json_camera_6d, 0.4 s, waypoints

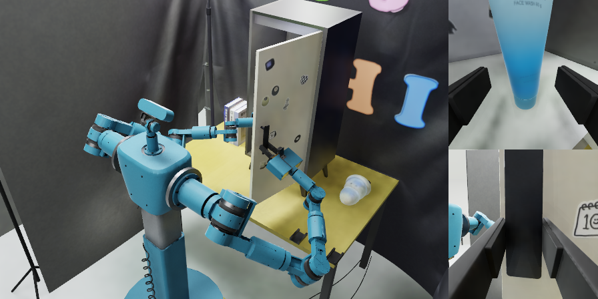R 175 -13 1722, -69 -64 33, 68 -41 61, 30. L 309 -149 2114, 93 -6 35, 33 53 -78, 66. Base. Camera 1454, 0 -83 -56
{"right": {"position": [0.175, -0.013, 1.722], "rotation": [0.253, -0.646, -0.721, 0.676, -0.415, 0.609], "gripper": 0.030}, "left": {"position": [0.309, -0.149, 2.114], "rotation": [0.141, -0.845, -0.516, 0.331, 0.531, -0.780], "gripper": 0.066}, "base": [0.000, 0.000, 0.000]}

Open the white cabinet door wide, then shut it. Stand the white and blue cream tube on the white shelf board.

{"right": {"position": [0.175, -0.013, 1.722], "rotation": [0.253, -0.645, -0.721, 0.676, -0.414, 0.609], "gripper": 0.024}, "left": {"position": [0.191, -0.138, 2.082], "rotation": [0.136, -0.843, -0.521, 0.331, 0.534, -0.778], "gripper": 0.067}, "base": [0.000, 0.000, 0.000]}
